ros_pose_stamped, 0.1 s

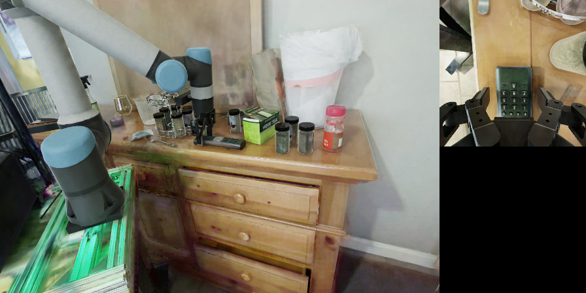R 376 130 27, -7 8 -99, 71 71 1, 65. Camera 224 -609 355, 24 86 -44, 94 -32 -12
pose: {position: {x: 0.3762, y: 0.1303, z: 0.0267}, orientation: {x: -0.381, y: -0.923, z: -0.022, w: 0.046}}
gripper: {position: 0.0649}

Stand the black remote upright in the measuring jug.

pose: {position: {x: 0.3761, y: 0.1302, z: 0.0265}, orientation: {x: -0.381, y: -0.923, z: -0.023, w: 0.047}}
gripper: {position: 0.0248}
